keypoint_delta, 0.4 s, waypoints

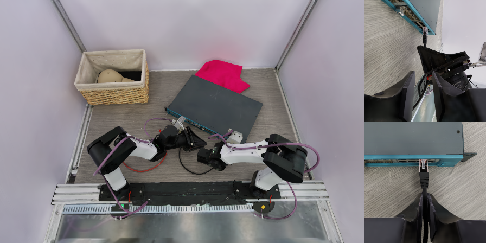R 201 915 358, 46 58 68, 85 -6 -53, 4. L 73 865 378, 87 33 36, 36 -93 -1, 25. Camera 951, -2 87 50, 100 3 0

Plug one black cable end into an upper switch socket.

R499499504505497499497498503 L500499500502497499499505498
